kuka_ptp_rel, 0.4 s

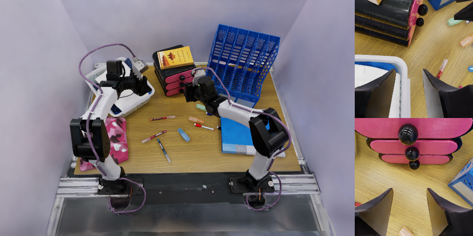R joints 33 104 67 12 5 7, 443 -29 139, 80 42 -43, 43 -90 -8, 51. L joints -2 97 77 -20 45 27, 438 180 193, 52 -72 -46, -80 -60 5, 41. Camera -164 42 953, 48 -1 -87, -1 -100 0

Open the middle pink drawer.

R: PTP_REL {A1 0.57, A2 11.13, A3 4.52, A4 8.24, A5 2.34, A6 -1.91}
R: GRIP(47.7)
L: PTP_REL {A1 -4.37, A2 4.71, A3 -9.63, A4 2.46, A5 0.08, A6 15.49}
L: GRIP(28.9)
